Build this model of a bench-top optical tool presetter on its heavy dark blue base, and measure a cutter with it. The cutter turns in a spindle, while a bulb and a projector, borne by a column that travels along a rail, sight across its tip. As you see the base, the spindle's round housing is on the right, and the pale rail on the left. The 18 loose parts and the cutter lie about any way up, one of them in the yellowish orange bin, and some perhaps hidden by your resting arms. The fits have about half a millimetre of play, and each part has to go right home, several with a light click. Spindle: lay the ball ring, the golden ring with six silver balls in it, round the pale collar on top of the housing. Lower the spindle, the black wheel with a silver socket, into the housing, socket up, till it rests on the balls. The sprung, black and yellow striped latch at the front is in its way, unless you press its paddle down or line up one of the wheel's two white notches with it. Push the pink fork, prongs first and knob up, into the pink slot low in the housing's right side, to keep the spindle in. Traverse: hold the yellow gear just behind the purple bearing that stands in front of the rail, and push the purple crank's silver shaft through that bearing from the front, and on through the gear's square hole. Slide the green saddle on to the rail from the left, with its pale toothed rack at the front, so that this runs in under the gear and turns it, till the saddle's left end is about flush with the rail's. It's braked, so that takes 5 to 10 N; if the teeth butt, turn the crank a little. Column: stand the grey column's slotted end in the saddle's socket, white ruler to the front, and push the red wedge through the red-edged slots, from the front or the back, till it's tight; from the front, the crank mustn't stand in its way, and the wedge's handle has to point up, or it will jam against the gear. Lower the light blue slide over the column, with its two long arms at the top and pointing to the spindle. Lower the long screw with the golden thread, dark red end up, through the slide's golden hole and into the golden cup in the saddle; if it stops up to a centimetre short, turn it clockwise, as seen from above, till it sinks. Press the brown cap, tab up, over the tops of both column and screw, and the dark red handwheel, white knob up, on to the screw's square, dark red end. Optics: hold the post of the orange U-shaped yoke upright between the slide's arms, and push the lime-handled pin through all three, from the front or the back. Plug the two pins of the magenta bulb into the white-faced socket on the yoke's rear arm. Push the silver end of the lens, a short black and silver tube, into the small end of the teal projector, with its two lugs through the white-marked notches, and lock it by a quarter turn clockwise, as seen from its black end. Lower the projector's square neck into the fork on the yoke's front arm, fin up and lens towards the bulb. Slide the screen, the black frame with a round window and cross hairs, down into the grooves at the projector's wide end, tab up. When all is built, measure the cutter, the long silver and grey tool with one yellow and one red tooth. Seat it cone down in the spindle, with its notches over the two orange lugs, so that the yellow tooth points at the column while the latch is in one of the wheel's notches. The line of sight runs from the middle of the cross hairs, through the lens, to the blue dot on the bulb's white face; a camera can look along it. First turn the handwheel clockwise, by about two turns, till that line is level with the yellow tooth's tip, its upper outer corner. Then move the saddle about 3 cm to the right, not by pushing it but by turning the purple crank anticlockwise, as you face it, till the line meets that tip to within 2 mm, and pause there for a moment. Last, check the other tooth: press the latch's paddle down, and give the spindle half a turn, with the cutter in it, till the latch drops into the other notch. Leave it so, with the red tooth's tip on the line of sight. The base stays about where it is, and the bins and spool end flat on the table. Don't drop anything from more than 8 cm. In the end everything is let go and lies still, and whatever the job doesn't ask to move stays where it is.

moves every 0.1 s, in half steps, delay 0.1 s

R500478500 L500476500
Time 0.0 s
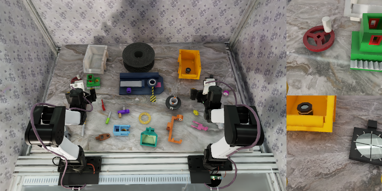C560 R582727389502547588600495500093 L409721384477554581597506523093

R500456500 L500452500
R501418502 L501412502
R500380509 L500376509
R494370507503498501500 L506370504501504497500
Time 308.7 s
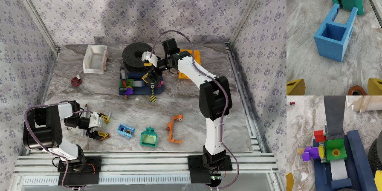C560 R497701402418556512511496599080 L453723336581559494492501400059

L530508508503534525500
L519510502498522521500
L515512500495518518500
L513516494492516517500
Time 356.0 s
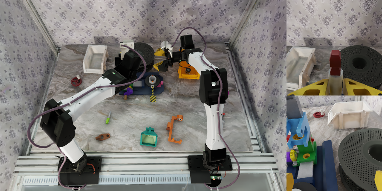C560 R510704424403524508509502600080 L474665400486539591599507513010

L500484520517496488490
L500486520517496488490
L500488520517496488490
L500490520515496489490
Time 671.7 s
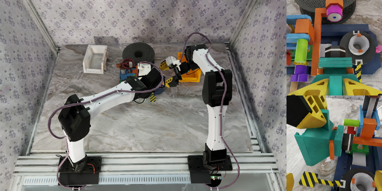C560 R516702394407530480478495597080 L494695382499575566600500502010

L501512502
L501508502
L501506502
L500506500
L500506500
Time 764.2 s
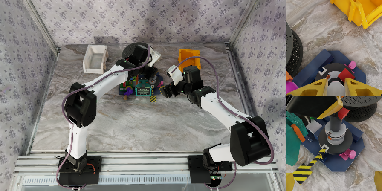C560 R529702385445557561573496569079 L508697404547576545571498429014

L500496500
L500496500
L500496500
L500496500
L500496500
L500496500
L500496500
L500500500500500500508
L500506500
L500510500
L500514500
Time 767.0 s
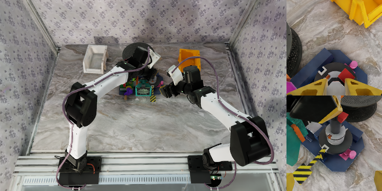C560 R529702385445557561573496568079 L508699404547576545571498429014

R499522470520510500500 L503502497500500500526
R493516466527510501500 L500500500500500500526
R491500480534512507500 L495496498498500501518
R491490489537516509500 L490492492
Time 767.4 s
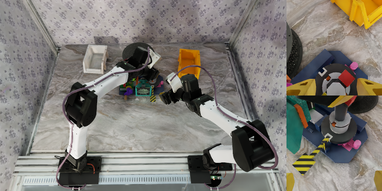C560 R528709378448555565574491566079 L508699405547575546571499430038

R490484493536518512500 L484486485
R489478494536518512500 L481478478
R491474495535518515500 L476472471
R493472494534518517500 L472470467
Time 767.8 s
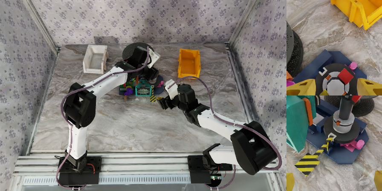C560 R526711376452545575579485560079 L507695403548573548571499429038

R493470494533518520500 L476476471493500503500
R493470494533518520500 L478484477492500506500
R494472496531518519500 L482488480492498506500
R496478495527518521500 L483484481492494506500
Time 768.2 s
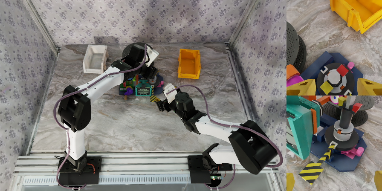C560 R523710374454533582583483553079 L505691401548574548571499430038

R498480495524516520500 L482472484494490505500
R499478494525516521500 L483460486497486503500
R499476494523516522500 L482452490498482501500
R499474492522516523500 L484450490500480500500
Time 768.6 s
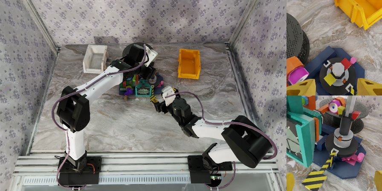C560 R521709374456524586586485548079 L503689401544574550575500434038

R499472494522514523500 L487452486502478499500
R501474493519514522500 L488454483502476499500
R504478494519514522500 L485458482502476499500
R504478494516512521500 L482462484501474502500
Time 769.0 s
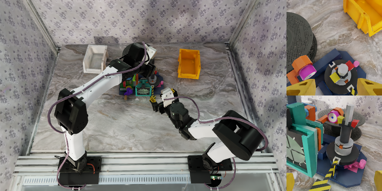C560 R519707374459515590589488543079 L502684400540572557581500442038

R501478497516512521500 L480466485501474502495
R498476501514512522500 L478468486501472502495
R501480497513510518500 L481468487501474502500
R503476497511506515500 L479464488500474500500
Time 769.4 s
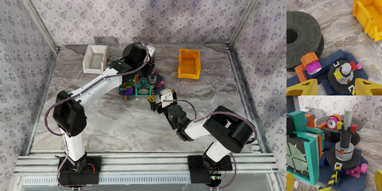C560 R518708375462509592592492539079 L499681399533571562588502452034

R505472498510504513500 L479464488502472499500
R505476496509504509500 L478460486503472501500
R505482496506504508500 L475460485504470500500
R505484496506502508500 L475458485504468500500
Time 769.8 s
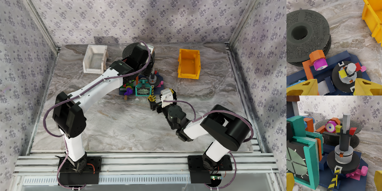C560 R518706375463505593593494537079 L497678398524569568594502465034

R504488494505502506500 L471460485504462500500
R504494494 L469460485506460499500
R504502494 L464464483507456501500
R505508496 L461470482505454502500
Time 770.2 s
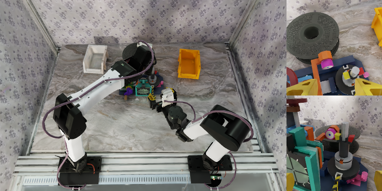C560 R518703375464502593593496536079 L495674396515566573598501479034

R503510497 L459474483505452502500
R501508497 L460478485505452502500
R499506498 L458494486504452505500
R499504498 L460508485501452508500
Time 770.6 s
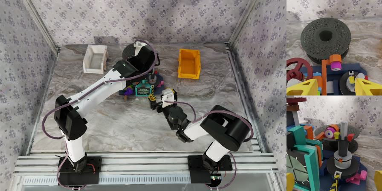C560 R518704374464502593593496536079 L492666394502561579600497500034

R500504500 L463522486499452512500
R500504500 L466532487497454512500
R500504500 L465538485496456515500
L464538483496460515500
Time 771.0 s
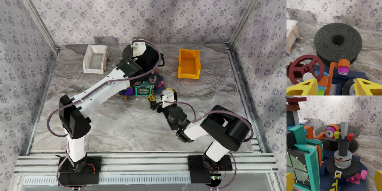C560 R518704374464502593593496536079 L489666393487559580598493521034

L467534484499464516500
L468532484497466517500
L472534486497468517500
L474536486497472517500
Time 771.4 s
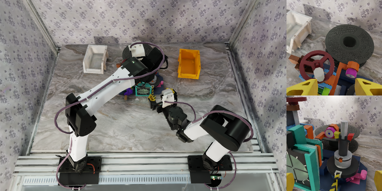C560 R518704374464502593593496536079 L486667392476558578593490536034

L473544484496474520500
L473544484494476520500
L478538486494480520500
L483538486494486520500
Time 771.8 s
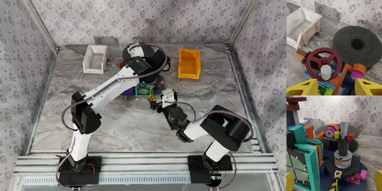C560 R518704374464502593593496536079 L484670391468557576588489546034

L485538487494490520500
L486540489492494521500
L486546489491494524500
L486548489489496525500
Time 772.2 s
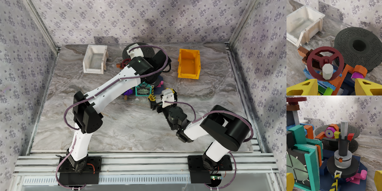C560 R518704374464502593593496536079 L484671390467557575587487548034

L488544488489496525500
L489540490491498524500
L489536490491498524500
L490536492491498524500
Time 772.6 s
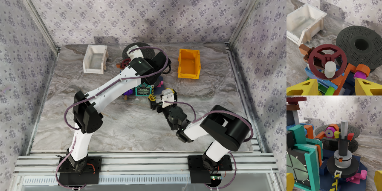C560 R518704374464502593593496536079 L483673390465557574586488549034

L492528493493498523500
L492528493492498521500
L492524493492498517500
L490512493494500511500
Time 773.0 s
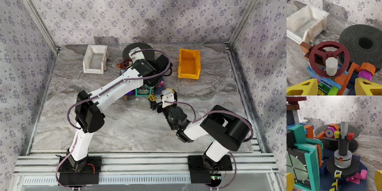C560 R518704374464503593593495536079 L484676390461556573587495550034

L491498495496500506500
L494496496
L497496497
L500496500
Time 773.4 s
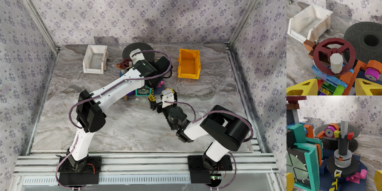C560 R518704374464503593593495536079 L483677389459556572587499550034

L500496500
L501494502
L501496502
L501496502
L501496502
L501496502
L501496502
L501496502
L496502511
L490508522
L491508519
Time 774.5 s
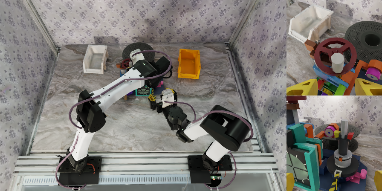C560 R518704374464503593593495536079 L483677389459556572587500549034

L488514523
L485514525
L487514524
L486512522
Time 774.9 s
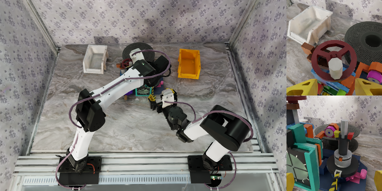C560 R518704374464503593593495536079 L481679392458556572587501549034

L489510520499500494500
L492508517499500494500
L492506517499500494500
L492508517499500494500
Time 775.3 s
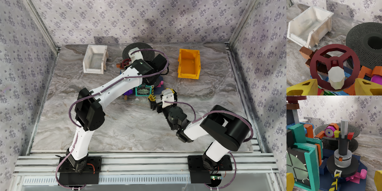C560 R518704374464503593593495536079 L480680394458555572587502550034

L495508513499500494500
L495510509499500494500
L496510506499500494500
L498510505499500494500
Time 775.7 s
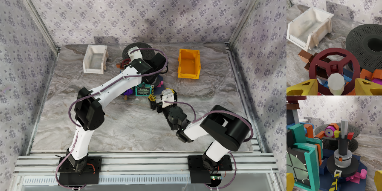C560 R518704374464503593593495536079 L479680395458555572587501550034

L498508505499500494500
L498508505499500494500
L497506503499500494500
hold
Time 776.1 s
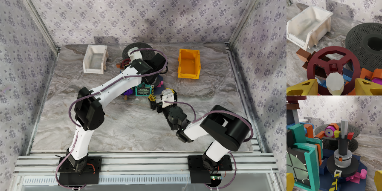C560 R518704374464503593593495536079 L479682396458556571587501550034

L498494501
L499492498
L499492498
L497492499
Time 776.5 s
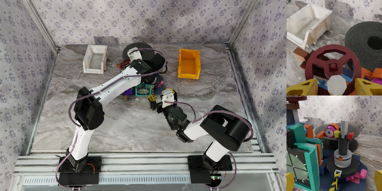C560 R518704374464503593593495536079 L479682396459557572587499550034

L497492499
L497492499
L499496498
hold
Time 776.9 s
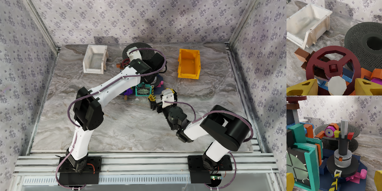C560 R518704374464503593593495536079 L479681396460557572587499550034

hold
hold
L500500500500500500485
L500500500500500500485
L500500500500500500493
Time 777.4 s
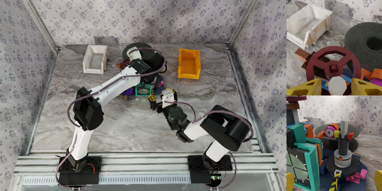C560 R518704374464503593593495536079 L479681396460557572587499550019

hold
hold
hold
L500500500500500500486
L500500500500500500486
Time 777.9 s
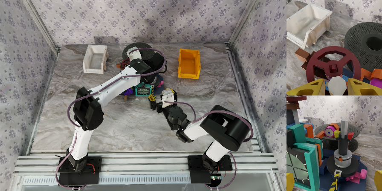C560 R518704374464503593593495536079 L479681396460557572587499550014

L500500500500500500492
L500500500500500500493
L500500500500500500493
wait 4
L483496497502498504508
L467492495502496505500
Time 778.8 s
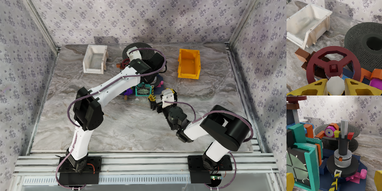C560 R518704374464503593593495536079 L478681395460557572587499550013

L449488499504492509500
L440484508507490510500
L449486512508492507500
L458488515507494506500
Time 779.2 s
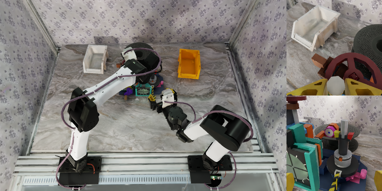C560 R518704374464503593593495536079 L471681396457556571585499553014

L469488514507496506500
L470490516504498505500
L473492519
L474494525501498502500
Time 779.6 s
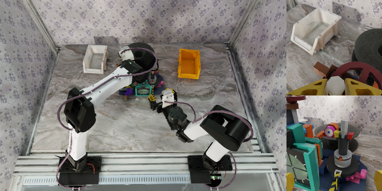C560 R518704374464503593593495536079 L470681398458556572586498551014

L482496528501500502500
L488498532500500500500
L499500531500502500500
L509502533499504498500
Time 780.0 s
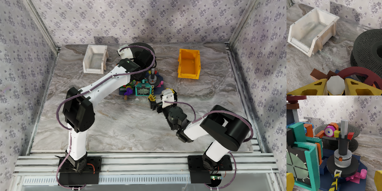C560 R518704374464503593593495536079 L470681400460557572587498550014

L523504536498506496500
L536506536499506494500
L547508536501506493500
L560510534500508491500
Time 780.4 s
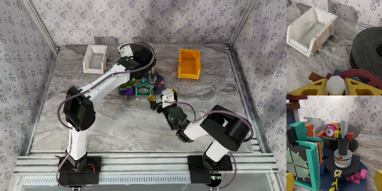C560 R518704374464503593593495536079 L470681402461559571587500549014

L569512530502508490500
L575514525501510488500
L570514519501510488500
L573514511502510490500
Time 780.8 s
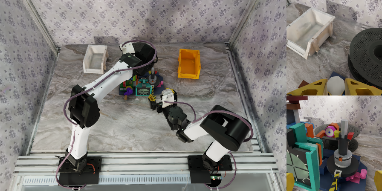C560 R518704374464503593593495536079 L472680405460559570587501549014

L577514505502510490500
L578516502502510490500
L573512497503508492500
L567510493504506494500
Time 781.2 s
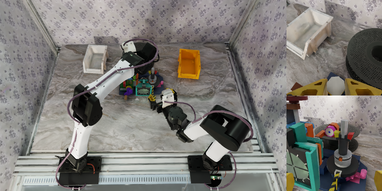C560 R518704374464503593593495536079 L473680406460559570587501549014

L558508491505504498500
L549506491506502499500
L540502491507500501500
L538502492505500502500
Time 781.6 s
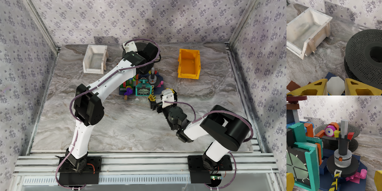C560 R518704374464503593593495536079 L474680406459558570586500551014

L539502493
L541502494
L541504494504502500500
L541504494506504499500
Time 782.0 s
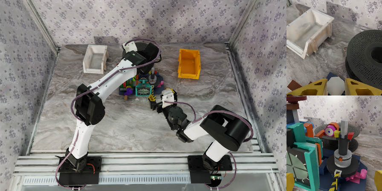C560 R518704374464503593593495536079 L474680406458558569586501552014

L541504494506504499500
L539504493505504498500
L535504495503506497500
L526504495
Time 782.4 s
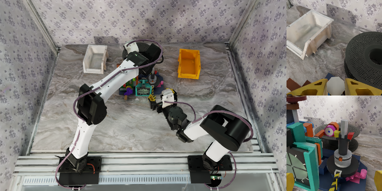C560 R518704374464503593593495536079 L478680405458556571586498551014

L506504499
L483502510
L480500514
L480500514
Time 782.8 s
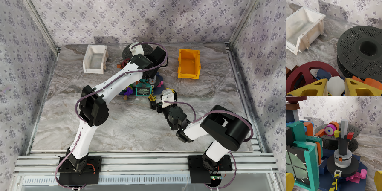C560 R518704374464503593593495536079 L482681403461557572587499549013

L483500512
L487500510
L491500509
L492502506
